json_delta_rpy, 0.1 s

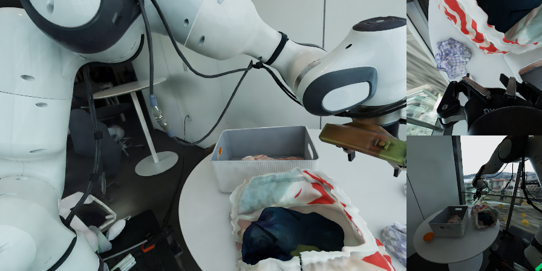R 700 -188 211, 30 5 -95, -7 100 3, 88. Camera 188 -392 556, 36 85 -40, 87 -46 -20

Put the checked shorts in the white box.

{"arm": {"position": {"x": 0.3, "y": -14.9, "z": -1.1}, "rotation": {"roll": 0.1, "pitch": -0.6, "yaw": 0.7}}}
